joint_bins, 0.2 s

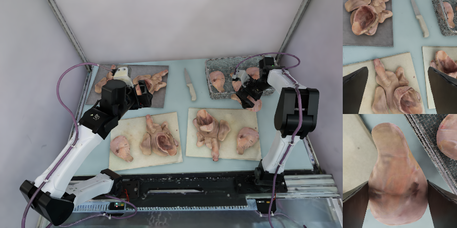R joints -7 108 80 -47 -23 -61, 393 -318 77, 29 35 -89, 83 -56 4, 78. L joints -30 58 61 -30 -13 -20, 292 167 288, 86 -25 -44, -16 -96 23, 83. Camera -200 16 931, 53 4 -85, -2 -100 -6

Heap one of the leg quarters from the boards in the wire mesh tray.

129 124 130 127 130 138 161 128 128 128 128 128 128 255
